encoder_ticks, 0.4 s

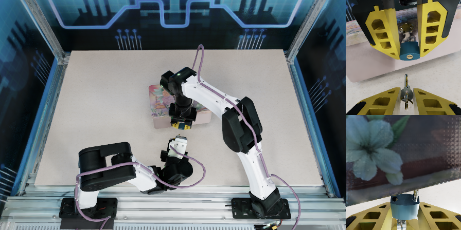R joints 40 128 113 -82 -8 50, 291 -28 93, -20 2 -98, -18 -98 1, 23. L joints -75 111 36 44 -62 -24, 237 -13 75, 95 -16 -26, -19 -98 -9, 13. Camera -165 -5 967, 50 1 -86, 1 -100 -1
2505,3507,3329,1110,1953,2617,23,1196,3314,2461,2546,1345,1780,13

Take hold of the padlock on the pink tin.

2507,3508,3334,1118,1964,2614,0,1196,3288,2458,2556,1342,1768,0
